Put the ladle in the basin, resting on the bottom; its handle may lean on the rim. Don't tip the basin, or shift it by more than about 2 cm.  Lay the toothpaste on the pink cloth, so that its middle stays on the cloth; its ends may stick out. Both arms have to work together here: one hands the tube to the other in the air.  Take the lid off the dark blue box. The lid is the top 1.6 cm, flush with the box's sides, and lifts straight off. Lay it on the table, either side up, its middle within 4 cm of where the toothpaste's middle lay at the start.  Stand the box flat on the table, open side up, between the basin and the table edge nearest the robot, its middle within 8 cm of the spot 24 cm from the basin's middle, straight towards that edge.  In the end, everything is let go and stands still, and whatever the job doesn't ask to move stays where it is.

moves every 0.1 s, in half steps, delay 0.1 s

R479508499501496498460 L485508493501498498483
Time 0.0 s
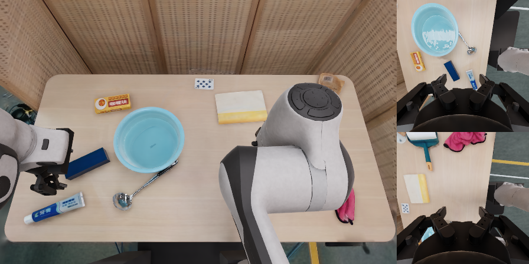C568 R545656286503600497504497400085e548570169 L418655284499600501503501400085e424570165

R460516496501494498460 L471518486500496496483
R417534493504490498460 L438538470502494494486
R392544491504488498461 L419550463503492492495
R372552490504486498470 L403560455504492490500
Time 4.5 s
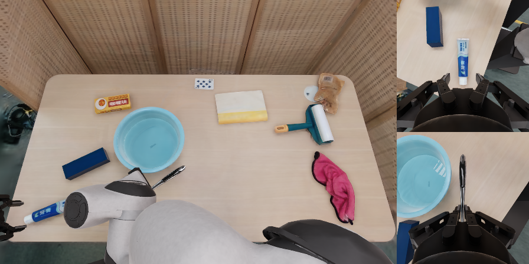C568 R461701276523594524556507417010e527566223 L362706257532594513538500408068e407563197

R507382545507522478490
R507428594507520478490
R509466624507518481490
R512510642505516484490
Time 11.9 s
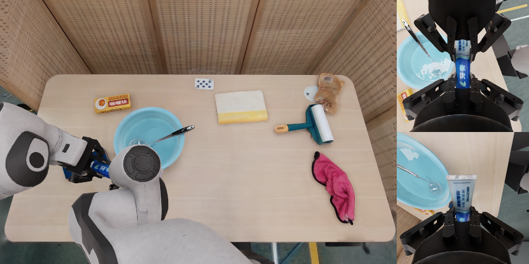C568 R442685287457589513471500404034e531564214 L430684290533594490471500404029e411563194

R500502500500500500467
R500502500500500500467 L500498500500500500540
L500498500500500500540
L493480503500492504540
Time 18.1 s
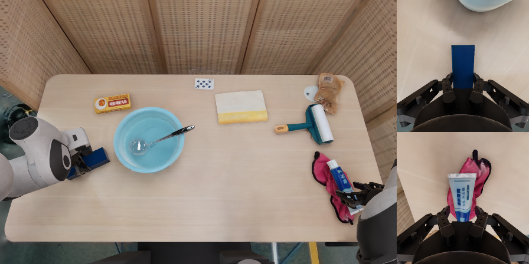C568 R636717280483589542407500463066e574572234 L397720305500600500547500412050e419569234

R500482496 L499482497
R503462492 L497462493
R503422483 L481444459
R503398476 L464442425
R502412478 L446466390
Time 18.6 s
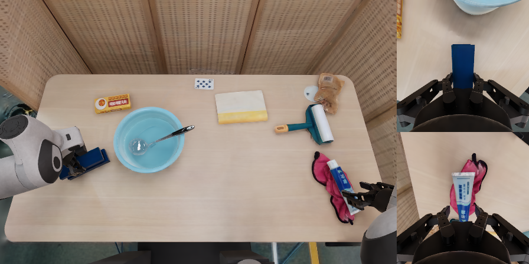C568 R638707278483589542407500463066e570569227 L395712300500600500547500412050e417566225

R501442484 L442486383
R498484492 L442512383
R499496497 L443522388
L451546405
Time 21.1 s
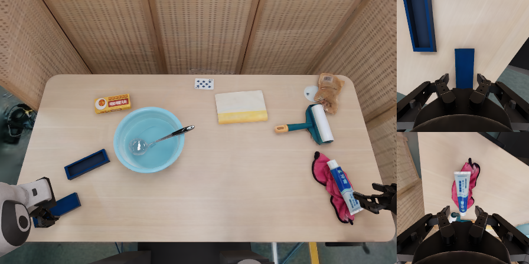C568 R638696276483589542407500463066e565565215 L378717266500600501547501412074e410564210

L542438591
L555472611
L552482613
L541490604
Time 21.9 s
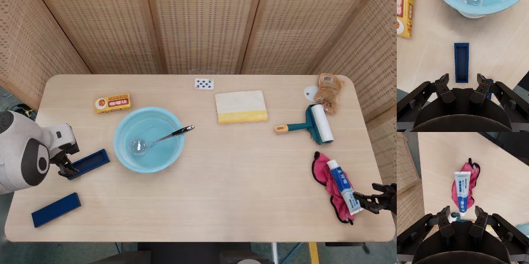C568 R638696276483589542407500463066e565565215 L394704302500600501547501412074e416564218

L501502506
hold
hold
L503514502
L505530503
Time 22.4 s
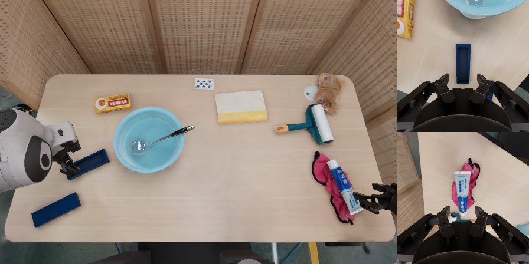C568 R638696276483589542407500463066e565565215 L394705303500600501547501412074e417565221

L510560506
L514576509
L511568509
L506550509
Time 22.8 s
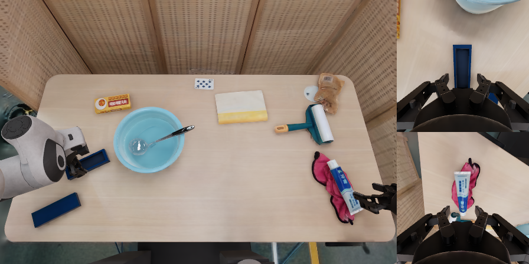C568 R638696276483589542407500463066e565565215 L397717304500600500547500412074e420568231

L501532506
L499530502
L499520502500500500460
L500508504500500500460
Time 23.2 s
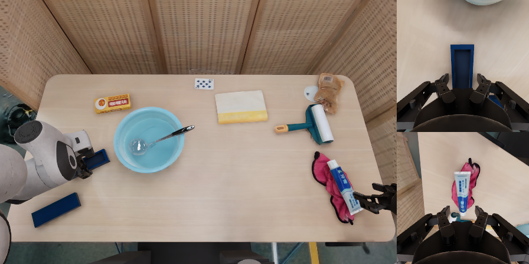C568 R638696276483589542407500463066e565565215 L397725304500600500547500412072e422572239

L499498502500500500460
L500498500498500499460
L498498499498500499460
L500500500500500500460
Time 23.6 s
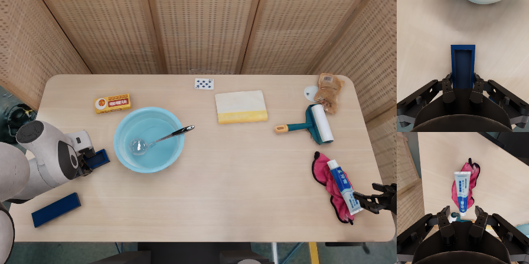C568 R638696276483589542407500463066e565565215 L397725305500600500547500412050e422572241

L498500499500500500460
L500500500500500500460
hold
hold
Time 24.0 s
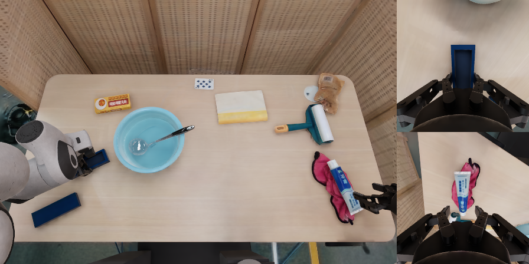C568 R638696276483589542407500463066e565565215 L397725305500600500547500412050e422572240

L500480500500502500490
L500460500500504500490
L506416499500508500490
L512388496500510500490
L539376491500514500490
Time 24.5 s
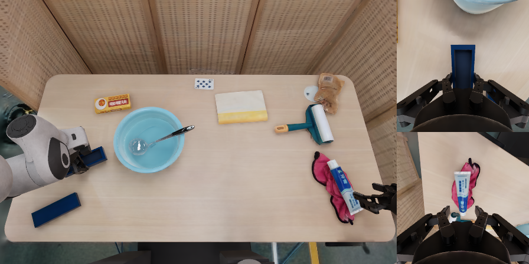C568 R638696276483589542407500463066e565565215 L398714305500600501543500410050e420568230

L558384487498516499490
L598432484497518501490
L622470483499518502490
L632504463500516500490
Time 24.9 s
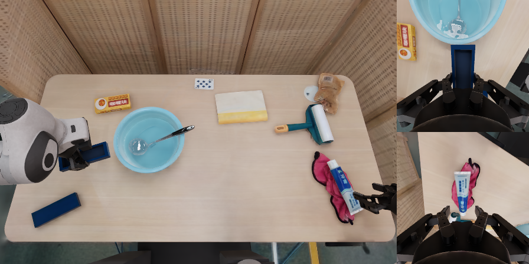C568 R638696276483589542407500463066e565565215 L412694303500600500531500405050e415563207

L623504448501514498490
L605500427501512498490
L604500417502512501490
L598510405500514500490
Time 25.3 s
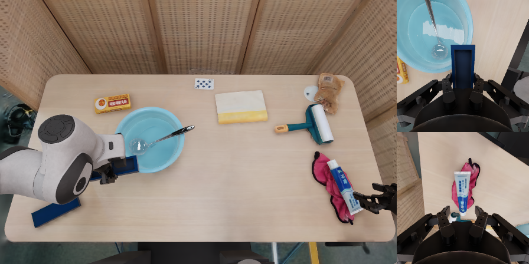C568 R638696276483589542407500463066e565565215 L437694291500600500520500402050e415562199

L591516404501514498490
L575552415501514498490
L568584427501518498490
L545612455500516500490
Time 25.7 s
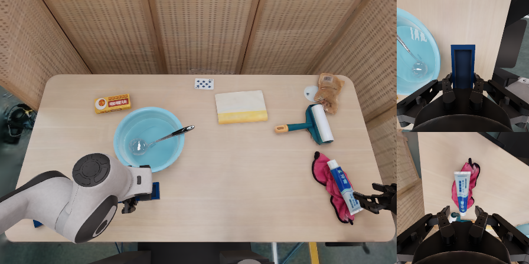C568 R638696276483589542407500463066e565565215 L454701272500600500508500400050e415563194

L527618479501512498490
L510588499501506498490
L505562503
L504526505
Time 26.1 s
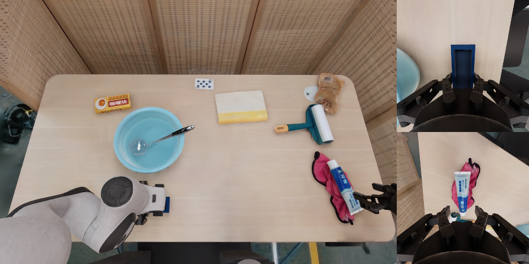C568 R638696276483589542407500463066e565565215 L459722267500600500500500400050e430564216

L502516504
L500508500500502500524
L502504501500502500524
L502502501500500500524
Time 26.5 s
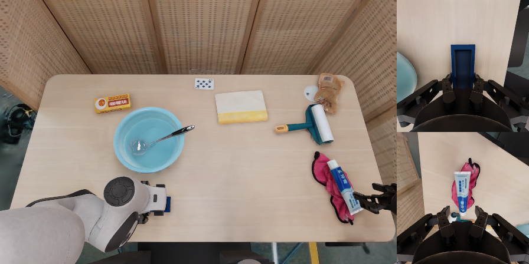C568 R638696276483589542407500463066e565565215 L459725267500600500499500400053e434565221

L502502501500500500517
L500502500500500500509
hold
hold
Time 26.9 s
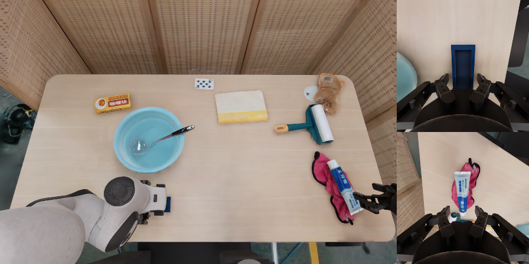C568 R638696276483589542407500463066e565565215 L459725267500600500499500400074e434565221

hold
hold
L502486501
L502472504
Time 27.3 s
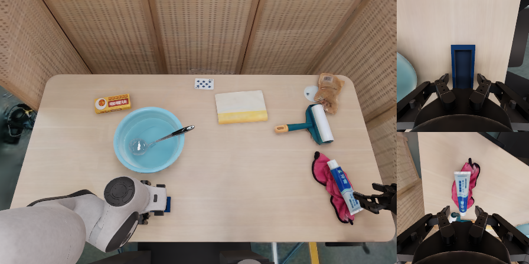C568 R638696276483589542407500463066e565565215 L459725267500600500499500400074e433565219

L502440504
L500418504
L500406504
L500410504
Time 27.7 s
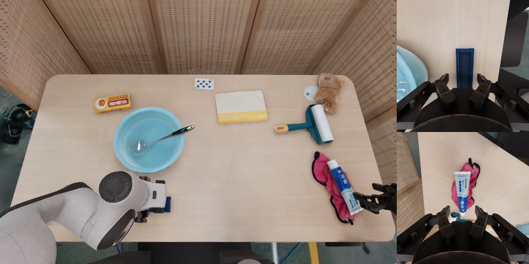C568 R638696276483589542407500463066e565565215 L460712269501600500499500400074e423562207

L501436503
L498458503
L494484501
L496496500
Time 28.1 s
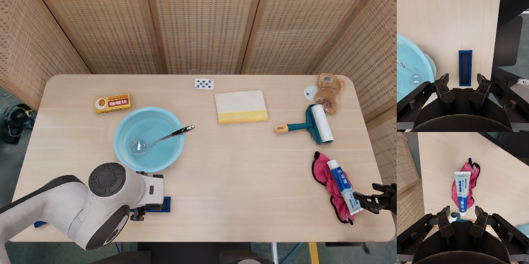C568 R638696276483589542407500463066e565565215 L461701270501600500499500400074e414563193

L497500498
L496500500
L497498501
L497498501
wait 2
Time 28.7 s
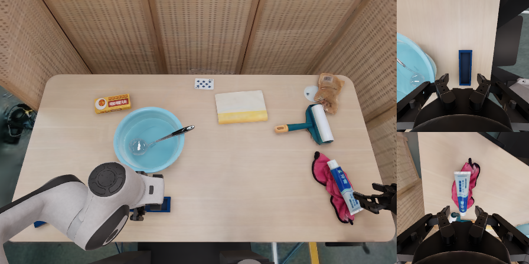C568 R638696276483589542407500463066e565565215 L460700270500600500499500400074e414563193

hold
hold
hold
hold
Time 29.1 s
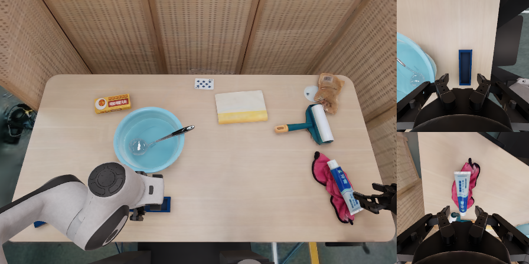C568 R638696276483589542407500463066e565565215 L460700270500600500499500400074e414563193

hold
hold
hold
hold
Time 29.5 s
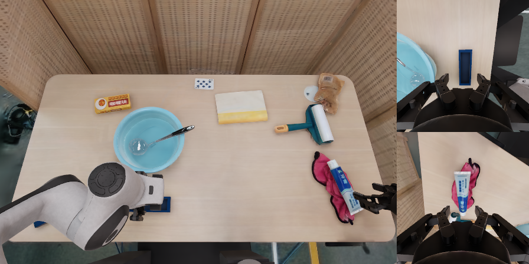C568 R638696276483589542407500463066e565565215 L460700270500600500499500400074e414563193

hold
hold
hold
hold
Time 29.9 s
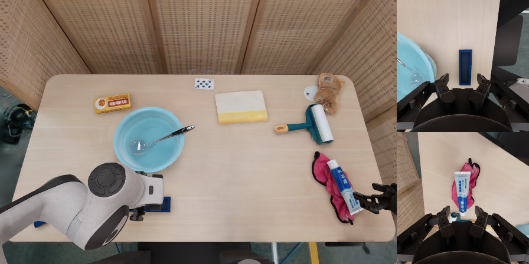C568 R638696276483589542407500463066e565565215 L460700270500600500499500400074e414563193

done
